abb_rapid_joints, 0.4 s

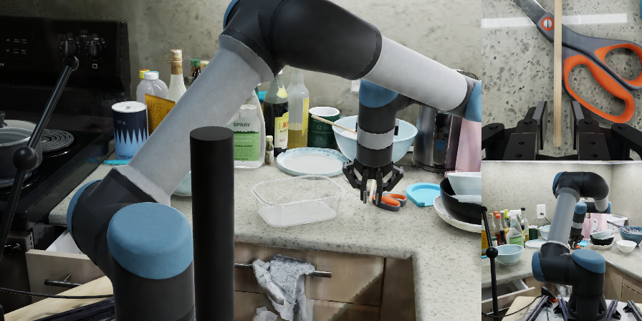R joints -188 -43 66 54 79 -220, 647 95 34, 24 16 -96, 55 -84 0, 19. Camera -443 -673 631, 63 69 -37, 74 -67 0
MoveAbsJ [-187.7,-42.6,65.8,54.0,79.0,-219.8], vmax, fine, tool0;
g_MoveTo 19.0;

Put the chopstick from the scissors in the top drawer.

MoveAbsJ [-187.8,-42.6,65.6,54.7,79.1,-219.9], vmax, fine, tool0;
g_MoveTo 0.1;
